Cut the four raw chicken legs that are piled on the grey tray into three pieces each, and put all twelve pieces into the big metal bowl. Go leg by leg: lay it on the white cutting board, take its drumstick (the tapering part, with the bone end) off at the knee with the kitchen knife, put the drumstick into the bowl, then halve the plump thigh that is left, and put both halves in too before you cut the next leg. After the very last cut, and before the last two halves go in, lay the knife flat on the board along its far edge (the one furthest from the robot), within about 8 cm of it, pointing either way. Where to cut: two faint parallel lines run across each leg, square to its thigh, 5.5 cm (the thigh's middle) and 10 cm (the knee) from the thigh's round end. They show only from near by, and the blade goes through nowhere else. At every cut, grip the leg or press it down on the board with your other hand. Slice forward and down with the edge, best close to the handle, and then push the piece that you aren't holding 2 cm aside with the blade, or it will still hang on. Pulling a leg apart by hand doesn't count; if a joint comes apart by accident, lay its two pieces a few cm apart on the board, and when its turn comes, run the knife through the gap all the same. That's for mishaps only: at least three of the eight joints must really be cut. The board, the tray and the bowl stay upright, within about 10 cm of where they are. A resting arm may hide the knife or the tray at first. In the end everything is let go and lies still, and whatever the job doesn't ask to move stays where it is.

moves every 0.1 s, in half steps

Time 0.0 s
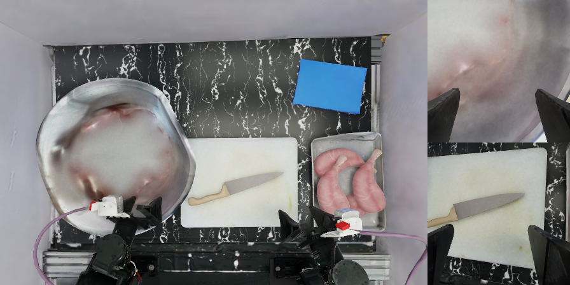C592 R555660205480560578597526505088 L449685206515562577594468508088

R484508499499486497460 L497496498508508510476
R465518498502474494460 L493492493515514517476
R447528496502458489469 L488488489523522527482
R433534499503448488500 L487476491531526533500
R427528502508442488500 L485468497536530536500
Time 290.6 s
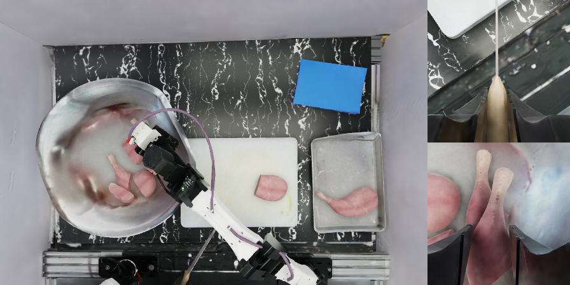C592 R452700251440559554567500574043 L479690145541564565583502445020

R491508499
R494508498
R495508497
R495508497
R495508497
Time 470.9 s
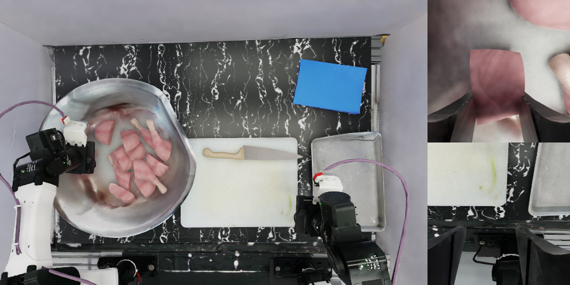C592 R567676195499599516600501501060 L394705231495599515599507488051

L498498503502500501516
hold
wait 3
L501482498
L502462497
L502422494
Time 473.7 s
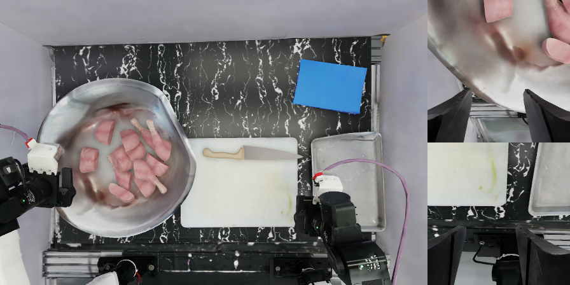C592 R567676195499599516600501501060 L394672215494599515599507488060

hold
hold
hold
hold
hold
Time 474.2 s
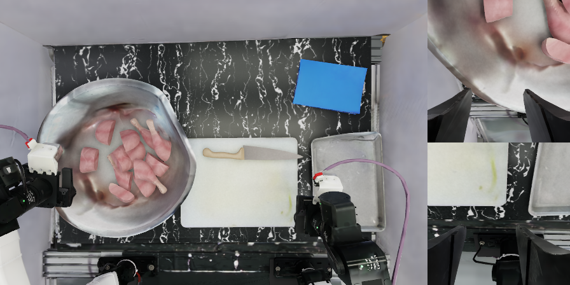C592 R567676195499599516600501501060 L394672215495599515599507488060

hold
hold
hold
hold
hold
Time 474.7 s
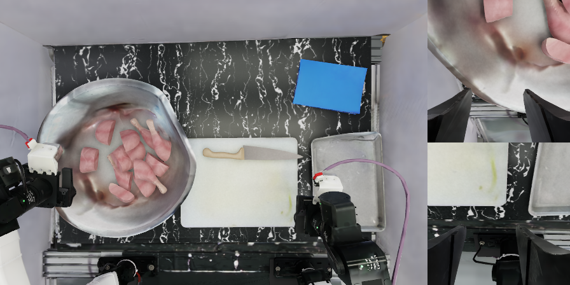C592 R567676195499599516600501501060 L394672215495599515599507488060

hold
hold
hold
hold
hold
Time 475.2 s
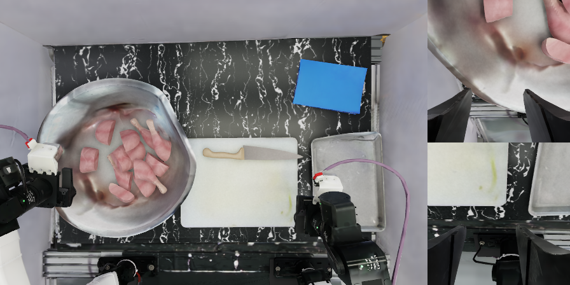C592 R567676195499599516600501501060 L394672215495599515599507488060

done
